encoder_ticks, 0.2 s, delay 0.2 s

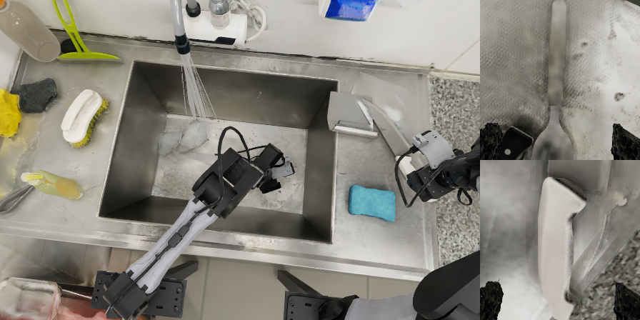R joints -31 108 78 -50 -2 -66, 332 -415 448, 16 -6 -99, 55 -82 14, 76. L joints -35 179 103 7 9 30, 383 -86 64, 20 -34 -92, -92 -40 -4, 75. Camera 142 0 1153, 25 3 -97, 11 -99 0
1695,3276,2937,1476,2027,1299,76,1647,4083,3221,2133,2151,2388,75

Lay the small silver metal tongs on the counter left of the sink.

1706,3303,2908,1545,2029,1321,76,1640,4171,3356,2073,2152,2390,76
